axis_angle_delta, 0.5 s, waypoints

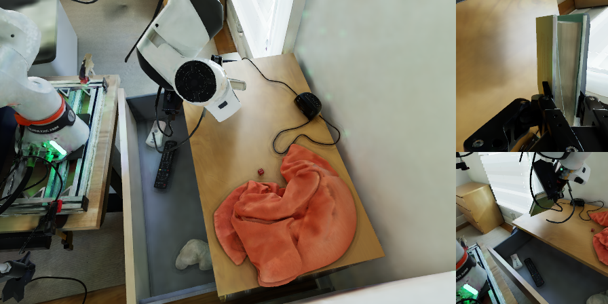R 490 19 217, 11 65 -75, 20 72 66, 26. Camera 479 -539 843, 4 47 -88, 100 -6 1

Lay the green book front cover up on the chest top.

position: 3.1 4.4 -4.2; rotation: 0.58 -0.29 0.76 13.0; gripper: 0.0
